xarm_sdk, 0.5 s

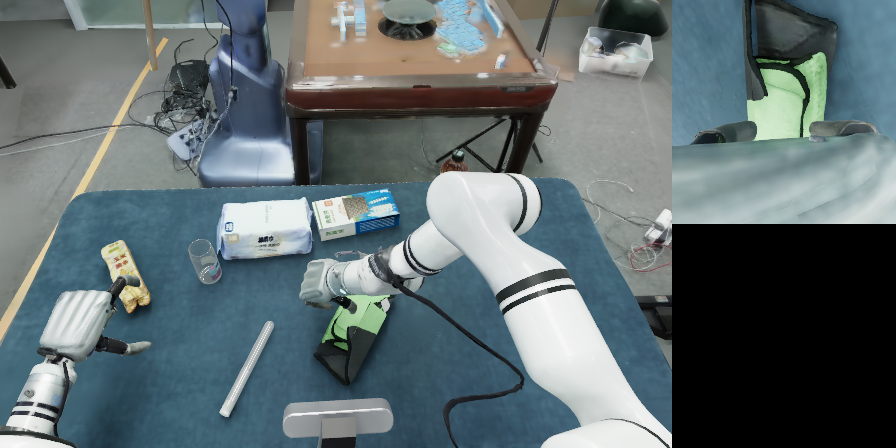R 406 -31 91, -9 -41 -91, 43 81 -41, 47, tips -4 93 129, -12 135 144, -19 82 91, -37 86 78, -52 84 64. L 334 335 216, 49 -37 -79, 87 21 45, 94, tips -40 68 141, -42 151 157, -7 82 92, 3 93 75, 22 93 73. Camera -70 -14 910, 65 -2 -76, -4 -100 -1
right.set_servo_cartesian([406.1, -30.8, 90.7, -155.7, 6.1, 154.8])
right.set_gripper_position(392)
right.move_thumb(-4.2, 93.4, 129.4)
right.move_index(-11.6, 134.7, 144.1)
right.move_middle(-18.8, 81.9, 90.8)
right.move_ring(-37.4, 85.8, 77.8)
right.move_little(-51.5, 83.7, 64.0)
left.set_servo_cartesian([334.1, 335.1, 215.6, 150.5, 25.0, 90.2])
left.set_gripper_position(850)
left.move_thumb(-39.5, 67.7, 141.5)
left.move_index(-41.5, 151.3, 157.0)
left.move_middle(-7.3, 82.4, 92.2)
left.move_ring(2.7, 92.8, 74.9)
left.move_little(21.6, 92.6, 72.8)

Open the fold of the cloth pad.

right.set_servo_cartesian([406.9, -29.1, 85.9, -155.0, 6.3, 155.5])
right.set_gripper_position(377)
right.move_thumb(-4.2, 93.3, 129.5)
right.move_index(-11.6, 134.8, 144.1)
